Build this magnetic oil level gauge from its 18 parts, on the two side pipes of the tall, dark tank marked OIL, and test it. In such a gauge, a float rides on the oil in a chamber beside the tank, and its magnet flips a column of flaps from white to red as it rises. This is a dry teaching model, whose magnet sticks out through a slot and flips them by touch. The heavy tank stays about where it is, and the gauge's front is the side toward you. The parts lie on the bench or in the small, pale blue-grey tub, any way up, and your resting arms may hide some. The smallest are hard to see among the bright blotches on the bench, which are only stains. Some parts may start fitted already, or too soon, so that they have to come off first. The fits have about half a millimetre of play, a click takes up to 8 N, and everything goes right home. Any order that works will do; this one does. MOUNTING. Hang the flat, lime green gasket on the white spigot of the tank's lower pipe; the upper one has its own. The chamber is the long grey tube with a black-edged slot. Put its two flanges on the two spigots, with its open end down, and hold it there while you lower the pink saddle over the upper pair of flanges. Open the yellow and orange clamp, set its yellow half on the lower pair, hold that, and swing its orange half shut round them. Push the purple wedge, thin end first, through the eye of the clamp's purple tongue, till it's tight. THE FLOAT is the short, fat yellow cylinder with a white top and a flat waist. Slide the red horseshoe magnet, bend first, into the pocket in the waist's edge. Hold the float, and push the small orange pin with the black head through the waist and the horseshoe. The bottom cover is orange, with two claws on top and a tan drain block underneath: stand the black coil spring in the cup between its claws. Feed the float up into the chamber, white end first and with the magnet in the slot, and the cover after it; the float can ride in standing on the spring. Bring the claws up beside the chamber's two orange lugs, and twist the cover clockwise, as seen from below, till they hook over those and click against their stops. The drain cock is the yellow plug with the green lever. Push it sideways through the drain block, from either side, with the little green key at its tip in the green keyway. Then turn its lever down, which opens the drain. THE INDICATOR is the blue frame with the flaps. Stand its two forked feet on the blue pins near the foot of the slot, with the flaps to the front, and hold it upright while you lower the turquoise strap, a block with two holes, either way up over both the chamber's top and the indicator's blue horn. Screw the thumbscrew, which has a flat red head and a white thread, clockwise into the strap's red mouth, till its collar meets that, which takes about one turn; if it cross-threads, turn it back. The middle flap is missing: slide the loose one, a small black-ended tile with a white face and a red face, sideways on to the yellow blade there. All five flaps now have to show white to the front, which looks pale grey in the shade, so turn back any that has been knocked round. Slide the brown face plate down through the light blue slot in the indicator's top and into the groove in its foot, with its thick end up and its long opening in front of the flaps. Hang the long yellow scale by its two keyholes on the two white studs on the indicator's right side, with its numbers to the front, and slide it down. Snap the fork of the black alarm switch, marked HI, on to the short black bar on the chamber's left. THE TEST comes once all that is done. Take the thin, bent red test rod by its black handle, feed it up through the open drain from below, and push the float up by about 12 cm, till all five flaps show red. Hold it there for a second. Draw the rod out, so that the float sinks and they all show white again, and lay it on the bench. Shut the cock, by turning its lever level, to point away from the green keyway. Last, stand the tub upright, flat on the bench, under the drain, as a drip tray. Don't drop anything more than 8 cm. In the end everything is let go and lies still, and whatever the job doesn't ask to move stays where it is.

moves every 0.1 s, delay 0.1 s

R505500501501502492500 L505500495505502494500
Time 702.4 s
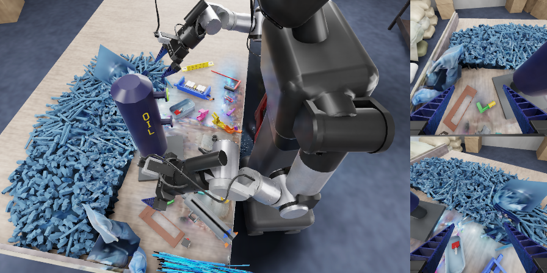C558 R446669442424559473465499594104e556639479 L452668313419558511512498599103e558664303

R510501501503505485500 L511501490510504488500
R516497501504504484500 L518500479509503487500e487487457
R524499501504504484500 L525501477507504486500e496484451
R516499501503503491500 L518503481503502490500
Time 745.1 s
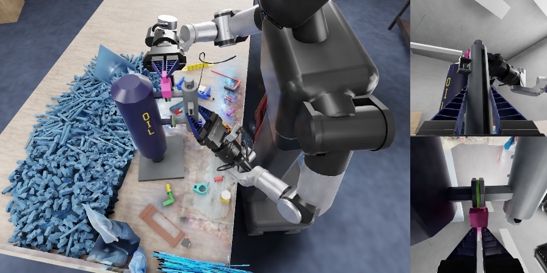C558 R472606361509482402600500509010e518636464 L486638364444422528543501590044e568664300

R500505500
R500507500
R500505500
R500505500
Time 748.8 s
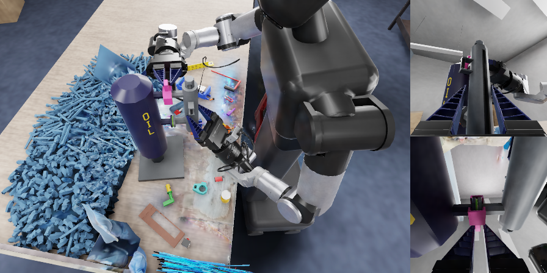C558 R472614365510481402600500510019e519638464 L488641362444422527543501590053e570663298

R503512518511492507520 L513518481496501491500
R505515514512492508512 L511510472496500492500
R508520513511493506500 L509504467497500493500
R509519511510493505500 L506502467498500494500
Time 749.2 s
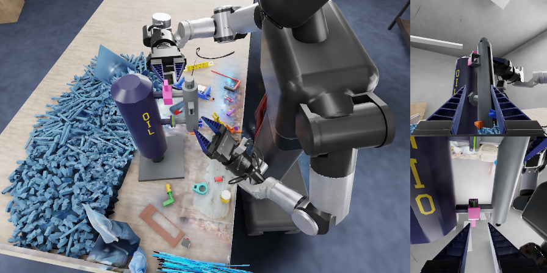C558 R474620372522498402597507522038e517632467 L493647352435431532544501590053e578659289

R511523511509493506500 L505500468498500495500e522483477
R514528512509493506500 L505499466498500495500e521481477
R515530513510494505500 L505499465497500495500
R515529512509494505500 L504499467498500495500
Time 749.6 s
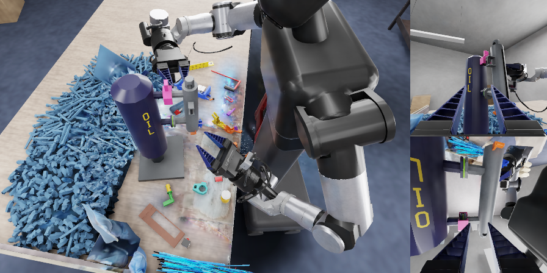C558 R480631377530513406594511532038e516629469 L495648338430437535544501590053e585651279

R517530512508494505500 L503498468498500496500
R517531512508494505500 L504498468498500496500
R512520508506496503500 L502497478
R512520507505496503500 L502497479499500497500e510486491
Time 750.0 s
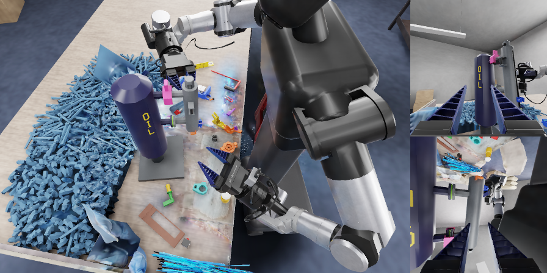C558 R486642381536525410591514540038e517628471 L496647326427443537544501590053e589642270

R515527509507495504500 L503497472499500496500e511481488
R518532510508494504500 L504498467498500496500
R512520507505496503500 L502498478
R513520507505496503500 L502498479499500497500
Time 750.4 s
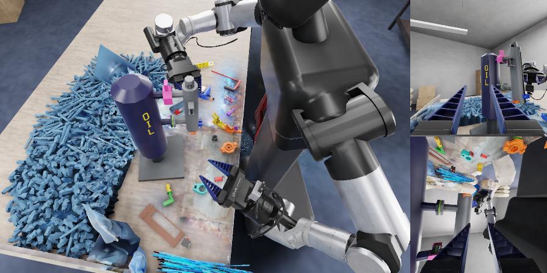C558 R491652384540534415587514547038e519628472 L497647316424447538544501590053e592635265

R516527509506495504500 L502498472498500495500
R519531510507494504500 L503497467497500495500
R512520507505496502500 L502497479e508486496
R512520506505496502500 L502498481499500497500e509489499
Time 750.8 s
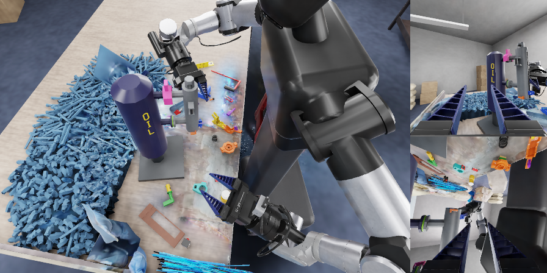C558 R496662388543543421583515553038e521628473 L498646306421452539544501590053e592626260

R515528508506495504500 L502499475498500496500
R518531509507495504500 L502498472497500495500
R512520506505497503500 L501499482498500497500
R513520505505496503500 L501499487498500496500
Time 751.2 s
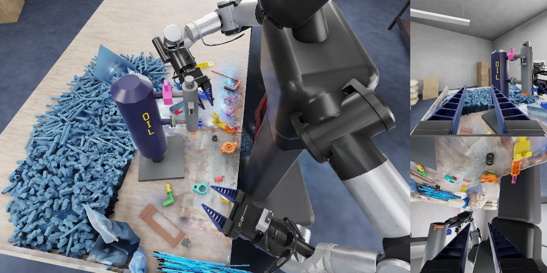C558 R503673391545553428579514560038e523629475 L499645296419458541544501590053e594618257

R515527507506495504500 L501500486497500494500e507482497
R519531508507494504500 L501499486497500493500e507479497
R512520506505496503500 L501498490498500496500
R512520505505496503500 L501498497
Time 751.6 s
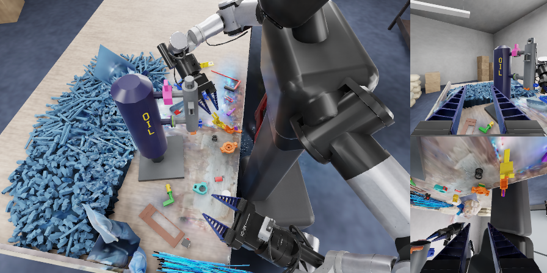C558 R508683394547560436574513566038e524630475 L500646291416466542544501590053e596613256

R515527507507495505500
R520531507508493505500
R513520505505495503500
R512520503506495503500 Le506503504
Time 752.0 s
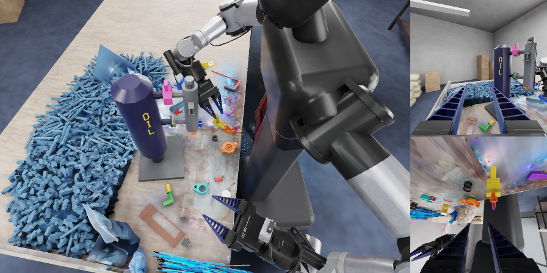C558 R514693397547569445569510572038e526630476 L500646290416467542544501590053e596611255

R514526504509494505500 Le507504504
R516525503509493505500
R509513501504496503500
R507511500504495503500
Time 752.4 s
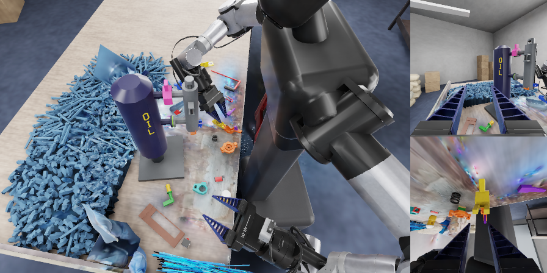C558 R519702399546578457563506578038e526632475 L500645290416467542544501590053e597612256

R508514501507494505500
R509513499507494504500
R507510499505495503500
R504505500503497502500
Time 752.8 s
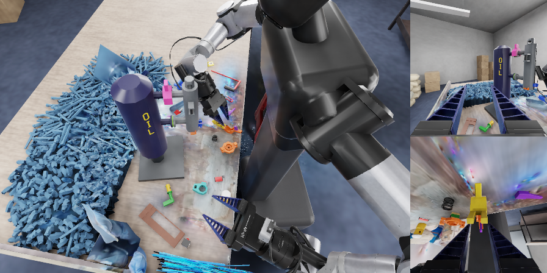C558 R521708399544584467557502582038e524633473 L500645291416467542544501590053e597612256

R503504499
R502506499502498501500 Le505503504
R503506498 Le506504504
R503505498502499501500
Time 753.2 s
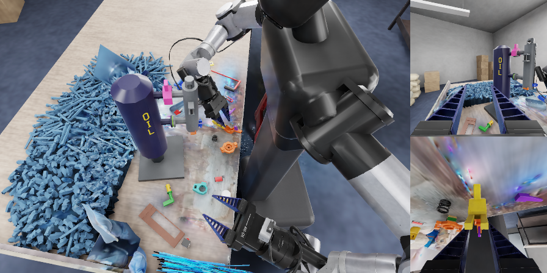C558 R523710399543585471554501584038e524634472 L500645291416467542545501589053e598613257

R502506498
R503505497501498501500
R502504498
R501502499
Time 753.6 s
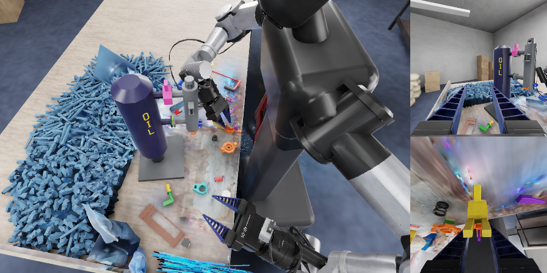C558 R524712399543586474553500585038e524635471 L500645290416467542544501590053e598613257

hold
hold
hold
R502506498
R505511496501500501500
